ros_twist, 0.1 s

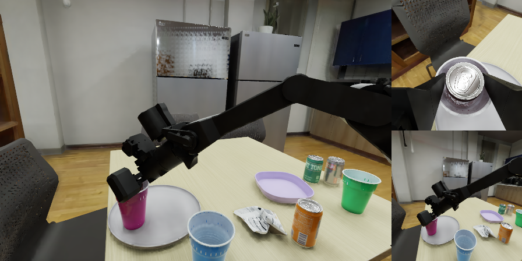R 484 394 131, 60 48 -64, 63 -78 0, 54. Camera 19 425 393, 88 -39 -26, -40 -92 3

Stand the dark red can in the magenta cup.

twist: {linear: {x: 0.005, y: -0.005, z: 0.004}, angular: {x: 0.00, y: 0.00, z: 0.00}}
gripper: {position: 0.067}
